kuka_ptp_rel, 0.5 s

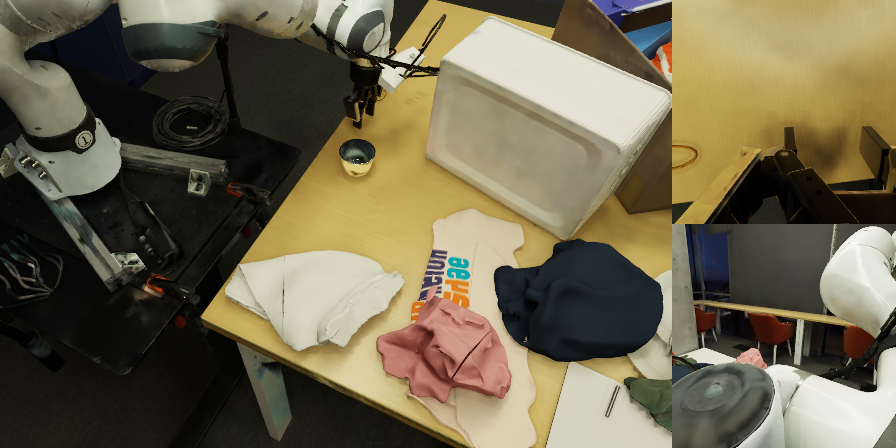R joints 0 62 54 -104 -65 128 -89, 407 473 15, 0 0 -100, -8 -100 0, 50. Camera 798 -373 794, -30 54 -79, 87 49 0

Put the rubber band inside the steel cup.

PTP_REL {A1 -0.92, A2 1.05, A3 1.25, A4 0.04, A5 -1.36, A6 -0.92, A7 0.69}
GRIP(51.0)
